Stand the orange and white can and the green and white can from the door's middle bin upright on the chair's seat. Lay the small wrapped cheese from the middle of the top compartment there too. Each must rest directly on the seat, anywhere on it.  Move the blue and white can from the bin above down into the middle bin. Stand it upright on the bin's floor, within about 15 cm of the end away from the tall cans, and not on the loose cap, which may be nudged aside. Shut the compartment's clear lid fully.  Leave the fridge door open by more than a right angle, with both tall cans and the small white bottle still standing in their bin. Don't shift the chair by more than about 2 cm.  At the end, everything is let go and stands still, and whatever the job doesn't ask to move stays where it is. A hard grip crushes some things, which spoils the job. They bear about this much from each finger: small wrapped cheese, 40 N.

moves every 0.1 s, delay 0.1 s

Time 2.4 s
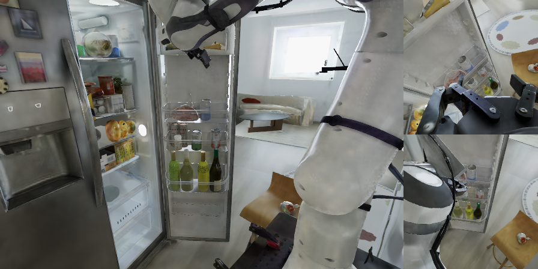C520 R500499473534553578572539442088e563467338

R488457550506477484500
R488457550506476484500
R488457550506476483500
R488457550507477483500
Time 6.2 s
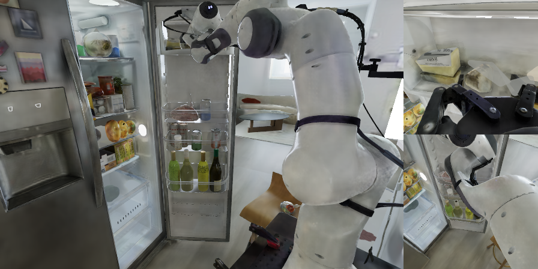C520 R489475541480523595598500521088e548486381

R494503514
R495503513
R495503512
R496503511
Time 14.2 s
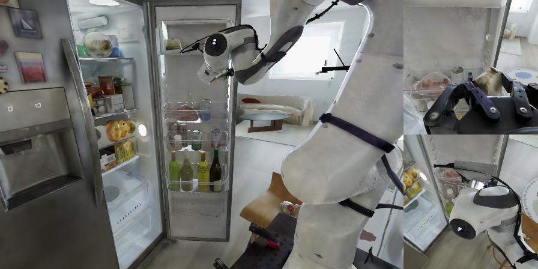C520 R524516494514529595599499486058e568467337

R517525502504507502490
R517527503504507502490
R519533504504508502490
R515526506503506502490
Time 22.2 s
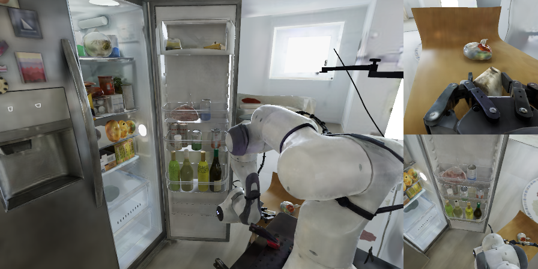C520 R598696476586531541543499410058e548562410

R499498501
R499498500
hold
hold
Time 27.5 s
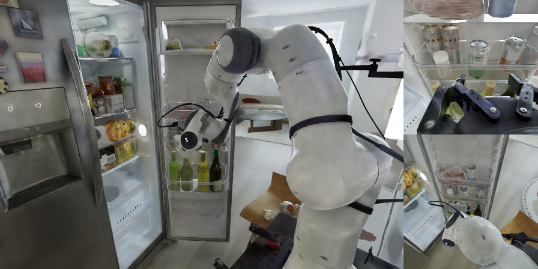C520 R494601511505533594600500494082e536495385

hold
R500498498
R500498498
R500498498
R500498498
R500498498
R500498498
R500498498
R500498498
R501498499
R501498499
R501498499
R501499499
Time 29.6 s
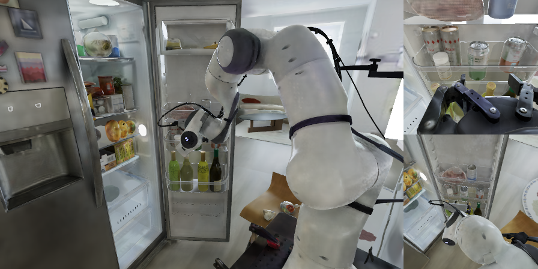C520 R494600513505532594600501494082e536496386

R497512547
R495514550
R494514554
R494513547
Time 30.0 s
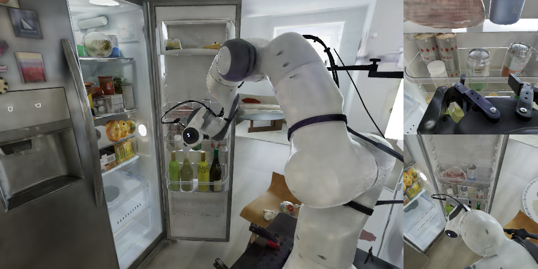C520 R495599523505532595600501494082e536501390

R494514543
R494513538
R494512535
R494512532
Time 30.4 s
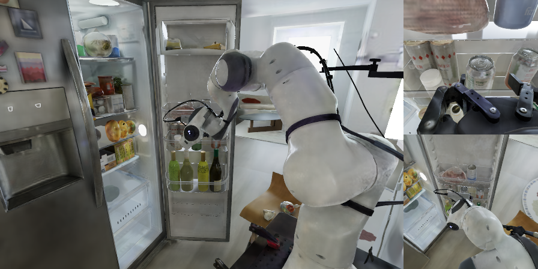C520 R495600533505532595600501494082e537507395

R495511528
R495511525
R495511522
R495511520
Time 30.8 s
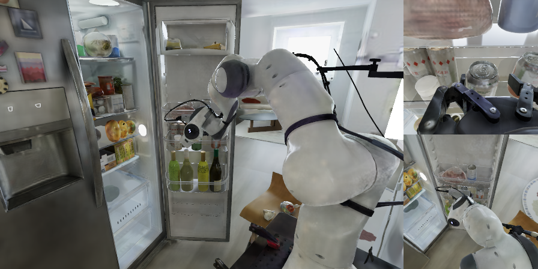C520 R495600539505532595600501494082e537512398

R495511519
R495511519
R495511516
R496511513
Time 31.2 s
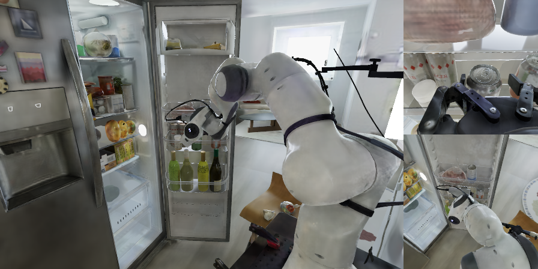C520 R495600542506532595600501494082e537515400

R496510510
R496510508
R496509508
R496509507
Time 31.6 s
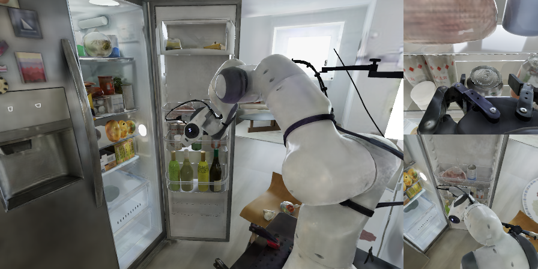C520 R495601543505532595600501494082e537516400

R497508507
R497505506
R498502504
R499499502
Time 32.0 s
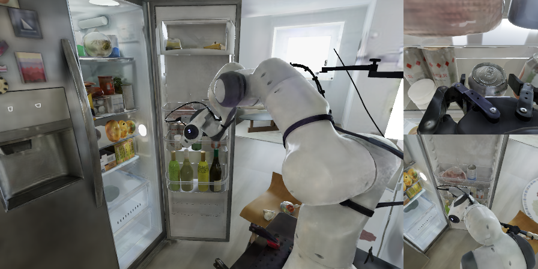C520 R494603544505533594600500494082e536519402

R500498501
R500497499
R501498499
R501499498
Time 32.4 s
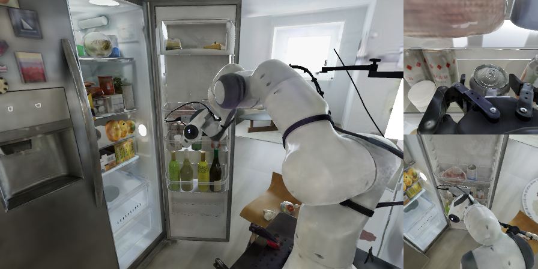C520 R494603545505533594600500495082e536520402

R501500498
R501500498
R501500498
R501500498
R501500498
R501500498500500500460
R501499498500500500460
R501499498500500500460
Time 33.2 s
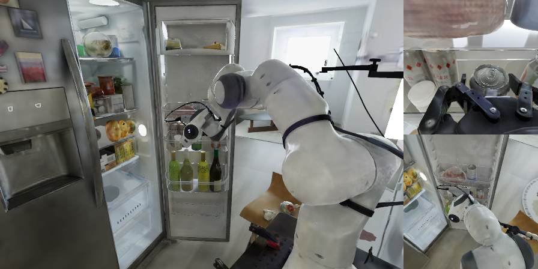C520 R494603545505532594600500495074e536520402

R501499498500500500460
R501499498500500500460
R501499498500500500460
R501490498508500500460
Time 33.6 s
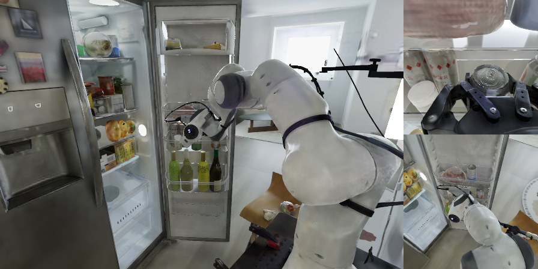C520 R494603545505532594600500495067e536520402

R501481498516500499490
R501474498524500499490
R499469498529501499490
R496465497531500500490
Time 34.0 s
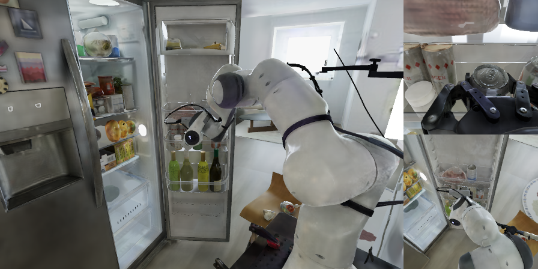C520 R495602545506521598600499495067e534519401

R494463496532499501490
R493466495532499501490
R492470493533498501490
R491474492533498500490
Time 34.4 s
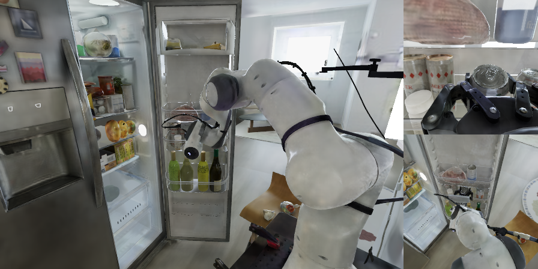C520 R496595543507495600600498493067e529520398

R490477490534497500490
R488478488534497500490
R487477485534496500490
R485472477531496500490
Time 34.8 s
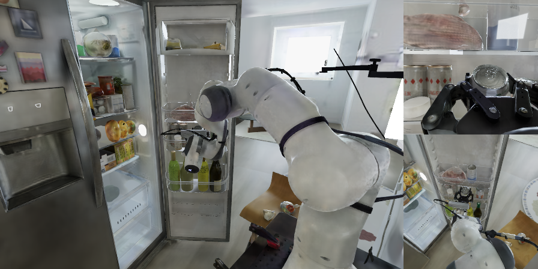C520 R498592539508468594600498491067e524527398

R483467470529495500490
R483468472523495501490
R484461459517496501490
R487455447511497501490
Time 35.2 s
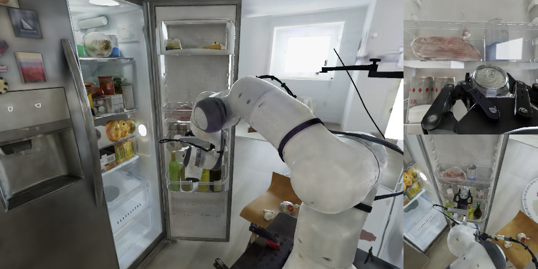C520 R496587532506448585600498492067e520533397

R490456440507497502490
R493458438504498503490
R496461439503498503490
R499468453503498503490
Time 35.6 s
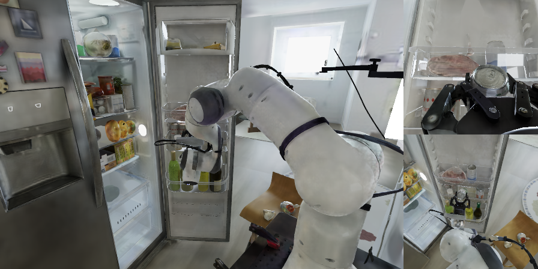C520 R492580518504444583600497493067e516525391

R512479459501502504490
R523489463500505506490
R529494464499507507490
R532500468498508508490
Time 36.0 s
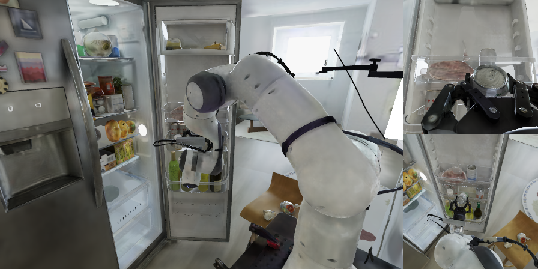C520 R496579508508447585599498490067e515516386

R533503472498509509490
R535504477498510509490
R526498483500508508490
R527499486500508508490
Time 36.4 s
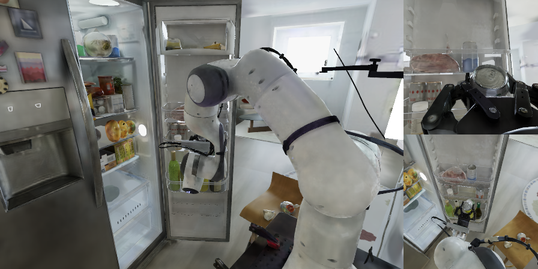C520 R507585500519454587598503479067e516513385

R530501487499509508490
R535505486498510509490
R527502489499508508490
R527503489499508508490
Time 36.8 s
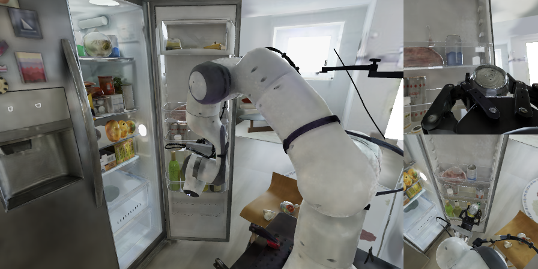C520 R517590496530459586595506470067e517512385

R528505490498509509490
R533509489497511510490
R525505492498508508490
R526506492497508508490
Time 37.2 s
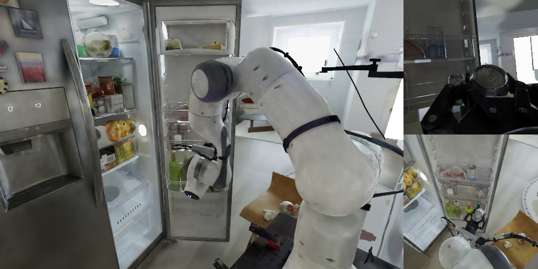C520 R527596492541465584591509460067e519511386

R528507492497509509490
R533510490496511510490
R525505492498509508490
R526506492498509508490
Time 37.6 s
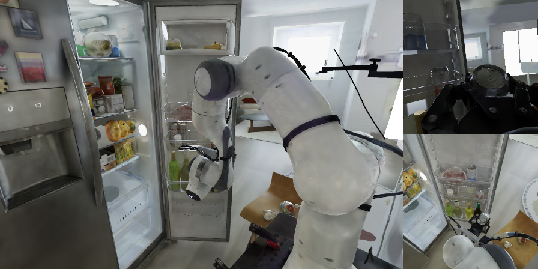C520 R537602489550473582586511450067e521511388

R528507492497509509490
R533511490497511509490
R526506493498508508490
R527506493498509508490
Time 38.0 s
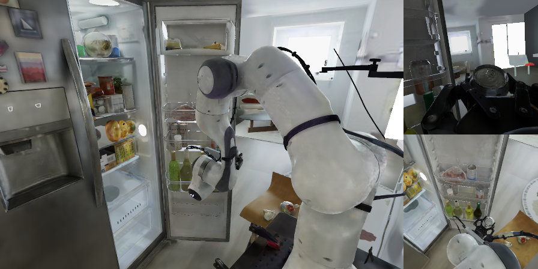C520 R547608485560480578580512442067e523510389

R528508492498509508490
R532511491497511509490
R524506494498509507490
R526507494498509507490
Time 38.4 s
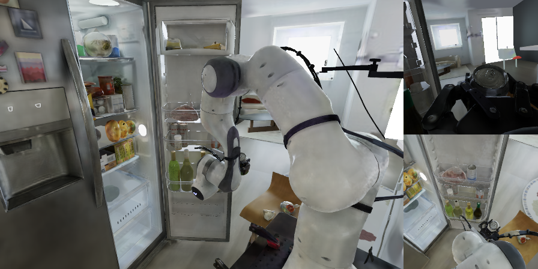C520 R557614482568488573574512433067e526510391

R528508493498510508490
R532512491497511508490
R525507494498509507490
R526507494498509507490
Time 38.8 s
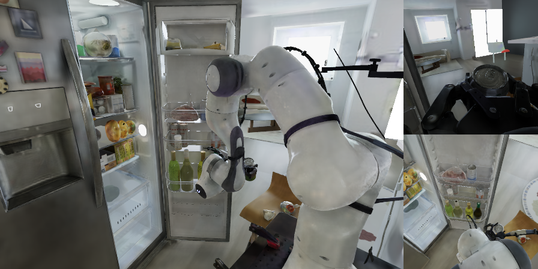C520 R567620478575496566566512426067e530510393

R528509494497510507490
R532512492496512508490
R525507495498509506490
R527507496497510505490
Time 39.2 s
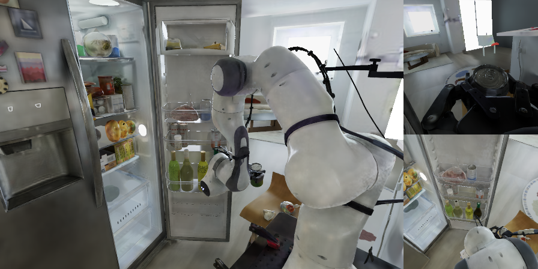C520 R577626474581504558557512419067e534510395

R528509495496510505490
R532512493495511506490
R526508497496509505490
R528509497496509504490
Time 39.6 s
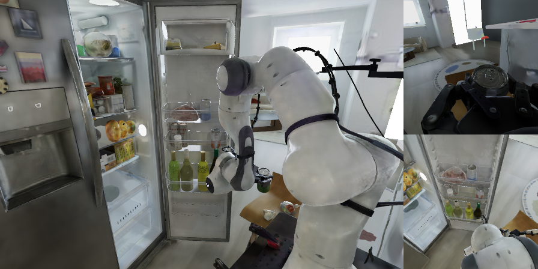C520 R586632470586512549548511413067e538510398

R530510497495510504490
R534514496494511505490
R527510499496509504490
R529513500496509504490
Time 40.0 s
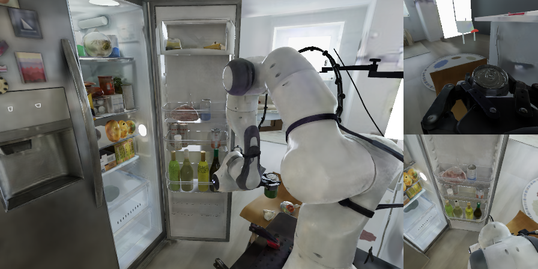C520 R596637466589520540539508408067e543510400

R530516501495510504490
R533520500494511504490
R527517504496509503490
R525523506497508502490
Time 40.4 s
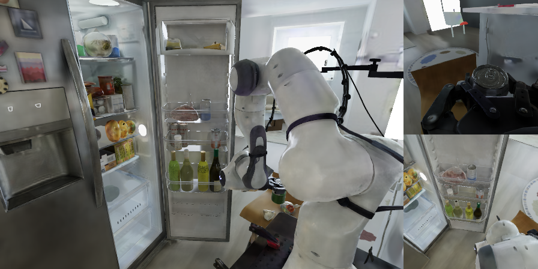C520 R605642461592527530530504405067e548511402

R522530507497507502490
R522538507496507502490
R517531509497505501490
R513536511498504500490
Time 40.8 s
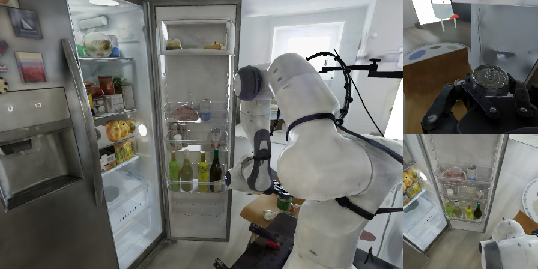C520 R612650458592532522522501403067e552515405

R508540513
R505544514
R504538514
R503536514
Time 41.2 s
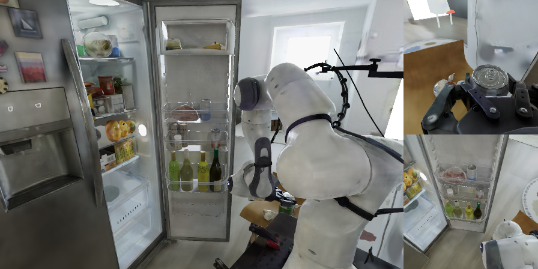C520 R614661458592534519520499402067e553524408

R502531515
R502527515503502499490
R502524514503502499490
R502521514503501499490
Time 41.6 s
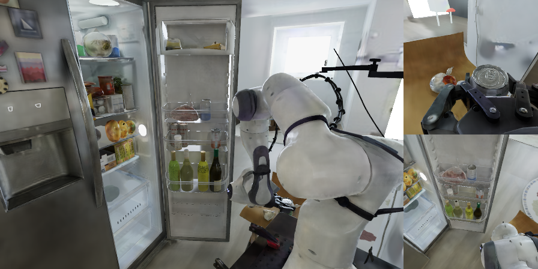C520 R614669458592534518520497402067e553532411

R502518513503501499490
R501515512503501499490
R501514512503501499490
R501513511504501499490
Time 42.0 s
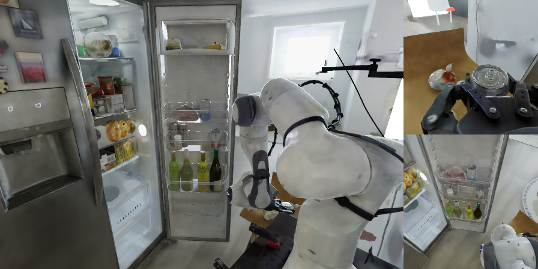C520 R615674459592534518520497402067e553537411

R501513511504501499490
R501510510503502499490
R501508510503501499490
R501505510503501499490
